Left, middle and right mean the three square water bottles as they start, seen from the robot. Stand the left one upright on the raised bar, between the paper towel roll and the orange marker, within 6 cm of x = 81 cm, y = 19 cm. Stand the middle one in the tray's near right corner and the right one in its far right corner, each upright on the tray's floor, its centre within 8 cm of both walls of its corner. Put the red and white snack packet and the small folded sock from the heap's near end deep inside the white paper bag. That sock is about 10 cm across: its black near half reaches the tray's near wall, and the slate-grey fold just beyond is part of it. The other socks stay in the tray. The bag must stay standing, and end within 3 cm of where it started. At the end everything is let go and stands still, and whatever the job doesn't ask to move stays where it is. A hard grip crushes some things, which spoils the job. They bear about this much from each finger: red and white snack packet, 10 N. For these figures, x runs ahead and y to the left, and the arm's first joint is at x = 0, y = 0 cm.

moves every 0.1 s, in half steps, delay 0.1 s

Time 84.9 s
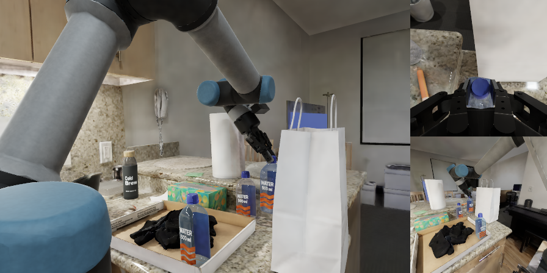C504 R553533450549582469446500416029

R466504494
R466504494
R468504496
R468504496
R466504495
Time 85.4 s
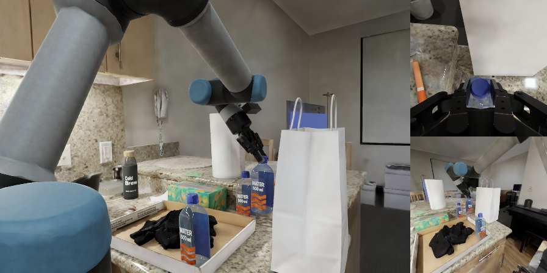C504 R546533449548582470447500415029

R466504495
R466504495
R466504495
R466504495
R466504495
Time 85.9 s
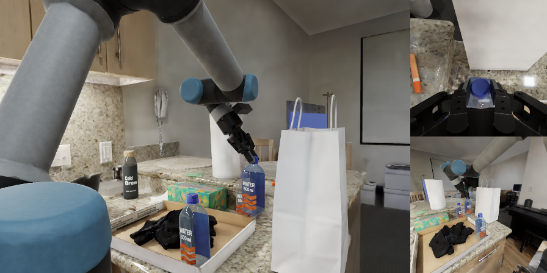C504 R538533449548582470447500415029

R466504494
R466504494
R478504495
R478504497500498500490
R474504496
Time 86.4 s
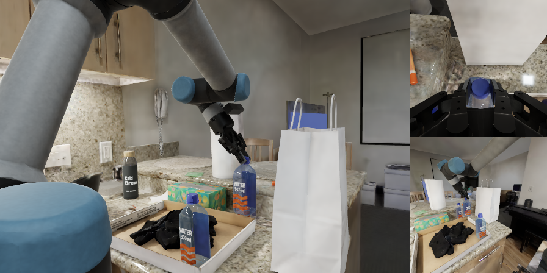C504 R532533448548582470447500415029

R478502495
R478502495
R474504496
R468510496
R470514495
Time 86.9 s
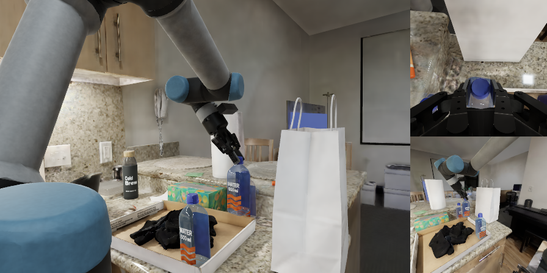C504 R527533448549582470448500415029

R477522495
R482528496
R492534498
R496540499
R499542497
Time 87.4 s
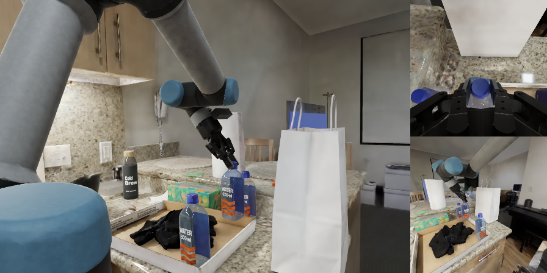C504 R522537448549582471448501415029

R499542497
R499540497
R499540497
R499530497
R499526497
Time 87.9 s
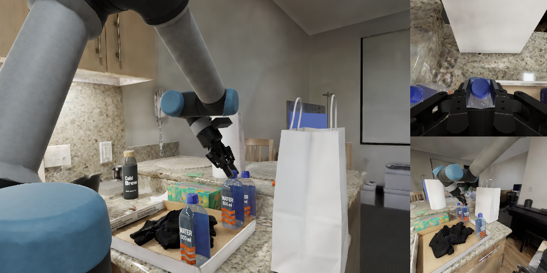C504 R522544448549582471448501415029

R501524498
R499520497
R499514497
R499510496497500501523
R501510496497498501523
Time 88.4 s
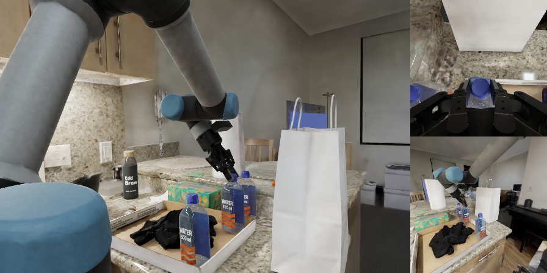C504 R522547448549582471448501415029

R501510496497498501523
R501506498498500499516
hold
hold
hold
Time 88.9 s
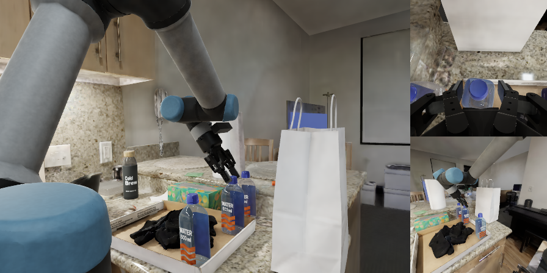C504 R522548447549582470448500415052

hold
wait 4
R494480505
R489460507
R484448510502500501506
R484450510502500501506
